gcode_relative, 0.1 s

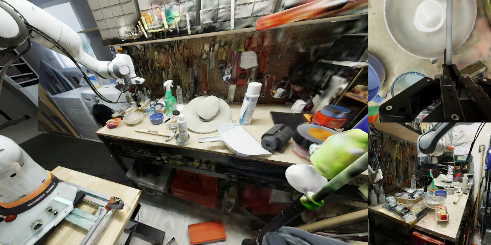R 623 -25 102, -2 2 -100, 50 86 0, 8. Camera -24 -616 449, 78 27 -57, 28 -96 -8

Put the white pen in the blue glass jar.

G91 G1 X0.0 Y0.0 Z0.0 A0.0 B0.0 C0.0 S0.0
